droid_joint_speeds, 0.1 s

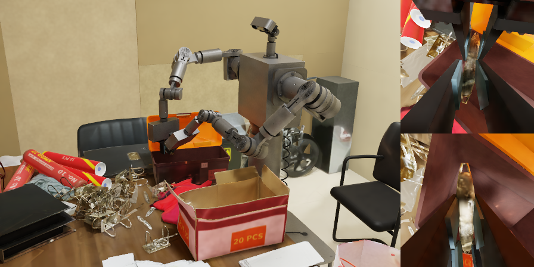R joints -2 99 132 54 121 -51 -58, 459 -158 157, 0 1 -100, -94 -35 -1, 15. L joints -125 -112 166 -72 -11 61 -26, 442 -116 175, 37 -57 -73, -85 -53 -1, 15. Camera 942 1680 934, -32 -88 -34, -94 34 0

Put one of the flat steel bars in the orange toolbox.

[0.00, 0.00, 0.01, 0.01, -0.01, -0.01, 0.16, 1.00, 0.00, 0.00, 0.00, 0.00, 0.01, 0.01, -0.06, 0.59]
